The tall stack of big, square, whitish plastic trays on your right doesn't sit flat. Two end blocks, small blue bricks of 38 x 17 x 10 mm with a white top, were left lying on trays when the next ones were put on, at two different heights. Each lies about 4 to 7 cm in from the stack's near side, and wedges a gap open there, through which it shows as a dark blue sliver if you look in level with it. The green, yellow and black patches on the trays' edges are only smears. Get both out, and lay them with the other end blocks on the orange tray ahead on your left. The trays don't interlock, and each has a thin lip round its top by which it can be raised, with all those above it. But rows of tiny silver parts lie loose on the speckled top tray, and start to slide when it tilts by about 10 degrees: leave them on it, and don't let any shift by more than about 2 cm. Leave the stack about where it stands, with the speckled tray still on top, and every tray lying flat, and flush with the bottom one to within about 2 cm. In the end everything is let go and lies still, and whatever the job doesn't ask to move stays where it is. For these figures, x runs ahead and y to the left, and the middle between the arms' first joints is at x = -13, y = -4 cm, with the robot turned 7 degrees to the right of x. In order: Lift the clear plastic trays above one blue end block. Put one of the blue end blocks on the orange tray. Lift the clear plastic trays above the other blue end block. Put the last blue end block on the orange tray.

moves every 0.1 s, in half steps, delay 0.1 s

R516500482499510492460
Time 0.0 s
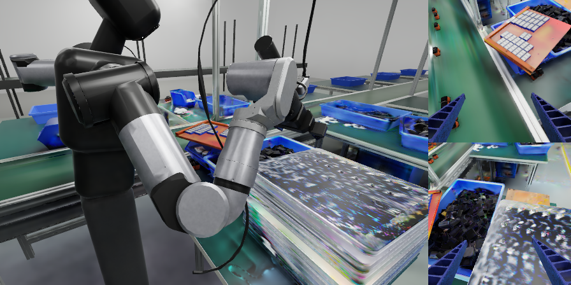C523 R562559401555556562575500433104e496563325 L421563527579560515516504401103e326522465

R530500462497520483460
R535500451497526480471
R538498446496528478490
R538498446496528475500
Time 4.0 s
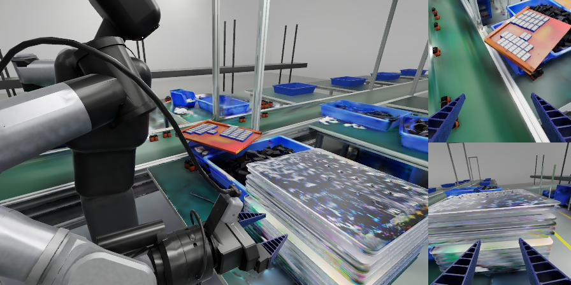C523 R533585339587504549549503413062e418538304 L421563527579560515516504401103e326522465

R494512505496496502500
R497512505496496502500
R497510505
R498506503
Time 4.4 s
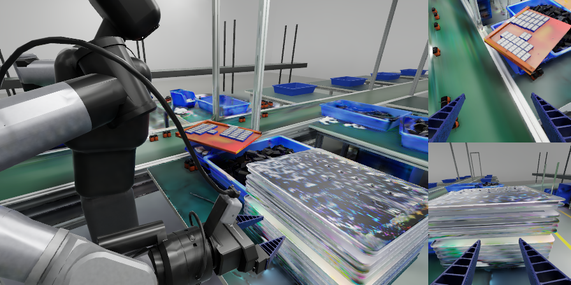C523 R532587340586506551551501414062e418537303 L421563527579560515516504401103e326522465

Re503494495
hold
hold
hold
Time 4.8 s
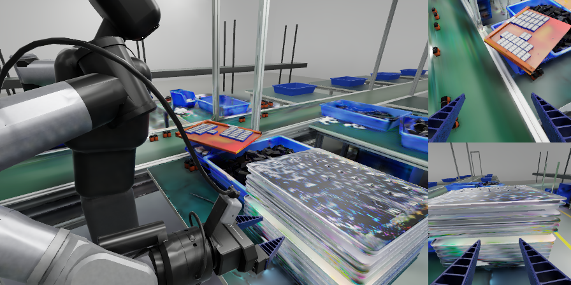C523 R532588340586506551551501414062e419537303 L421563527579560515516504401103e326522465

hold
L502500501e500502500
L506502502498498496500e500508503
L513506502494496491500e502516504
L520508502489494487500e503526507
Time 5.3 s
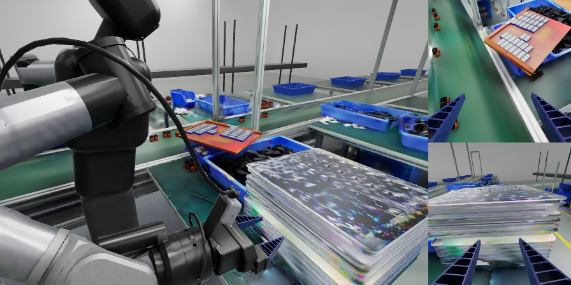C523 R532588340586507551551501414062e419537303 L422563527580558515516503401103e326523465

L529510504486492482500e504534508
L537512504483490478500e507542510
L546516501480490476500e509550511
L554516500477492474500e513556517
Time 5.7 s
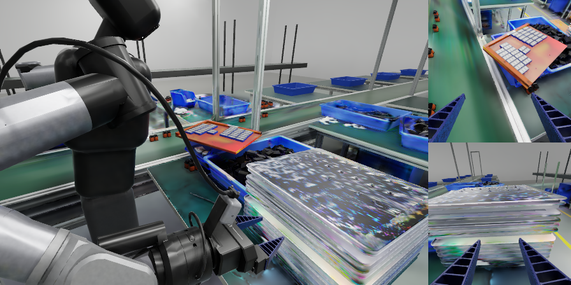C523 R532588340586507551551501414062e419537303 L428565527586549514522490403103e327531467

L562516495474492471500e519560518
L572518492470492469500e523564519
L580518484468494470500e530568524
L591516476465496470500e536570526
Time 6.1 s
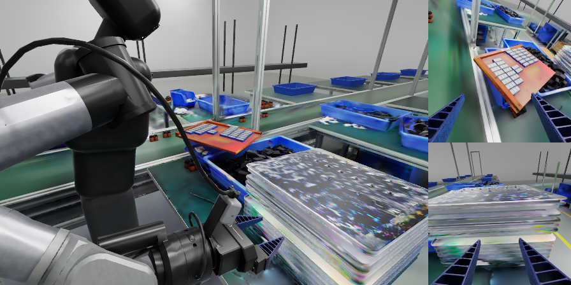C523 R532588340586507551551501414062e419537303 L442569526594532511523466409103e332543471

L599514468462498470500e543570529
L606512458459502471500e551570529
L614508447459506471500e558568532
L621504434460508474500e566564532
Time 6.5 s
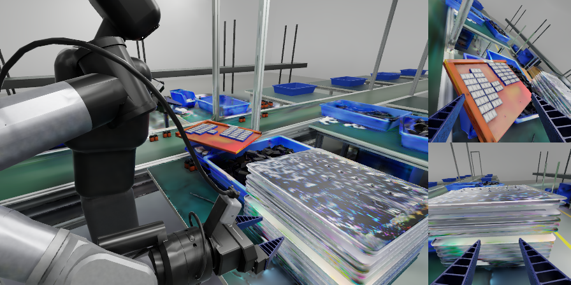C523 R532588340586507551551501414062e419537303 L463571519599514506513438423103e341557477

L623500418457512477500e573560532
L623494404458516480500e578556531
L621488390460520484500e583550532
L616482376463524486500e588542531
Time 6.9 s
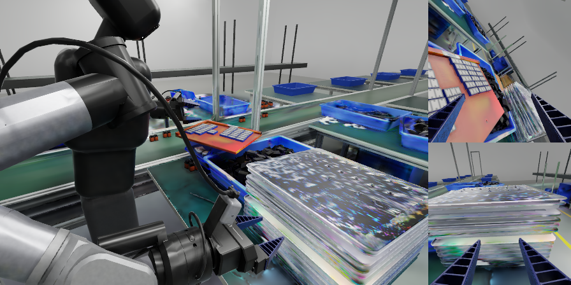C523 R532588340586507551551501414062e419537303 L487571502600499495496417445103e356569483

L606480365467526488500e590536530
L595480354467526491500e592528526
L583478343471528496500e593520525
L567480337476532500500e594512523
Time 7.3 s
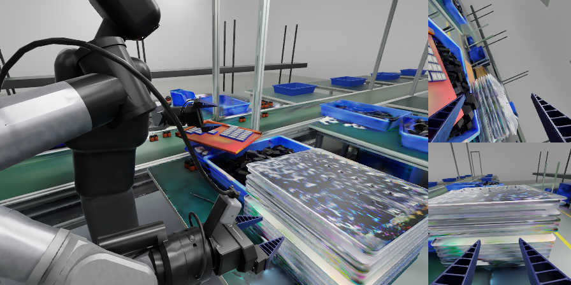C523 R532588340586507551551501414062e419537303 L508567474597488479482407469103e374576489

L552482338480532500500e591506521
L536490339483530503500e590500518
L522496341489530505500e587494516
L509502349491530506500e582488512
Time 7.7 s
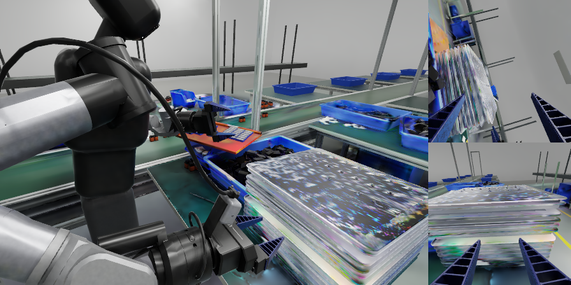C523 R532588340586507551551501414062e419537303 L518564441591485461479403487103e392577493

L497508360495528507500e576488507
L489516371500526507500e572482510
L481520386503524507500e567478509
L476524399503522507500e560478506
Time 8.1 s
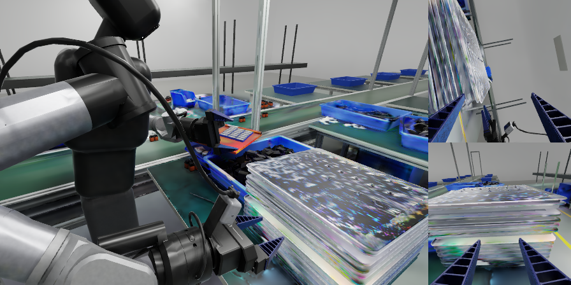C523 R532588340586507551551501414062e419537303 L517566413582488444482402494103e407574495

L474528415505518506500e552478503
L474530430507516505500e546480501
L476528441507514505500e539480501
L478526455507512505500e533482502
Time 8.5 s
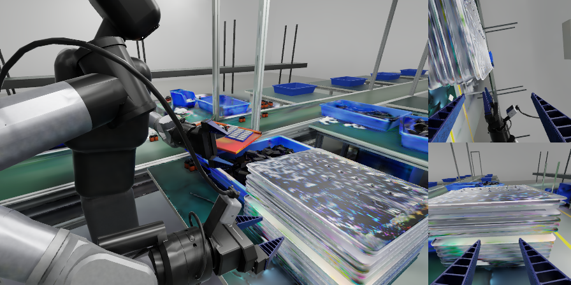C523 R532588340586507551551501414062e419537303 L512572397575493434485401494103e418569496

L483522466505508503500e526484501
L489516477504506501500e517490500
L492510487e510494500
L498506496e504496501
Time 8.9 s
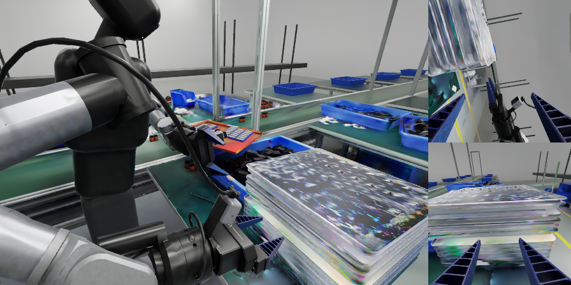C523 R532588340586507551551501414062e419537303 L509575391571497430487401491103e422567496

hold
hold
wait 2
L506496495
L513492489
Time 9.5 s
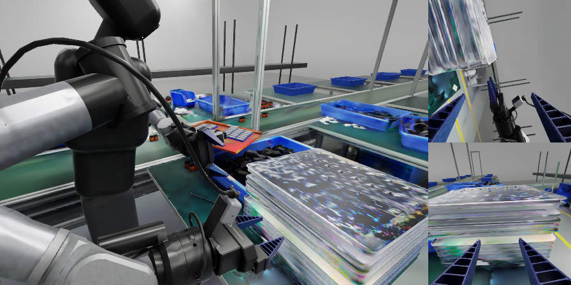C523 R532588340586507551551501414062e419537303 L509576390571497430487401491103e424566496

L517488487
L517490487
L517490487
L517492487
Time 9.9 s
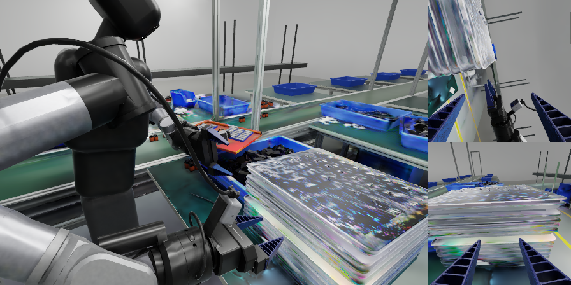C523 R532588340586507551551501414062e419537303 L512574388571497430487401491103e428564494

L515490489
L515490489
L517490487
L517492487
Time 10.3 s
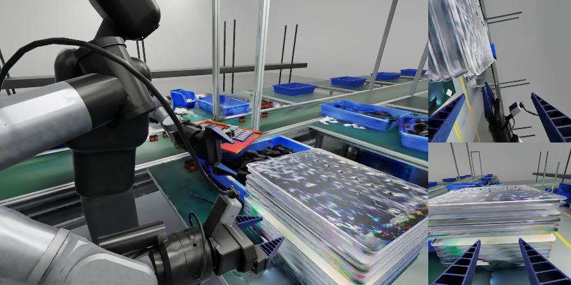C523 R532588340586507551551501414062e419537303 L516571385571497430487401491103e433562493

L519494491
L521494495
L523496499
L523498502
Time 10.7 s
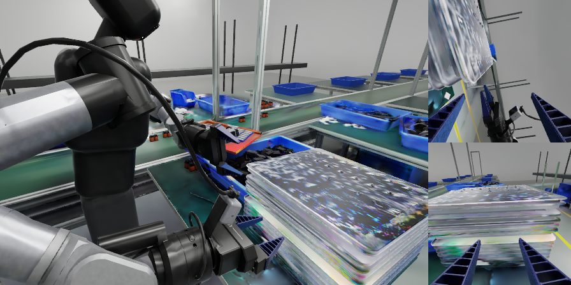C523 R532588340586507551551501414062e419537303 L519570383571497430487401491103e436561491

L515498503
L512500504
L514500505
L515500506
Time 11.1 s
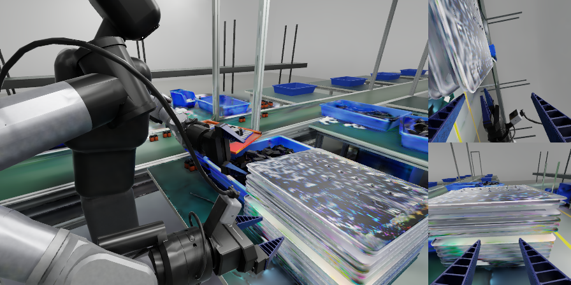C523 R532588340586507551551501414062e419537303 L523570384571497429487401491103e437561489

L509492504
L504482501
L502478501
L502478501
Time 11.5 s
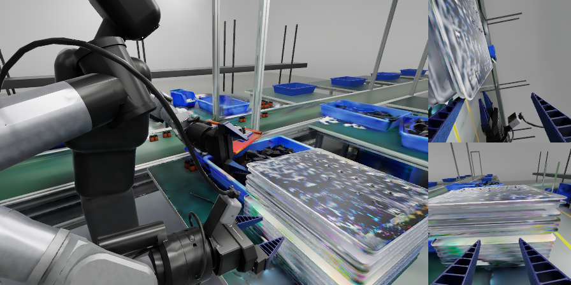C523 R532588340586507551551501414062e419537303 L524568385571497430487401491103e438560490

L502476501
L502476501
L500484500
L498494499
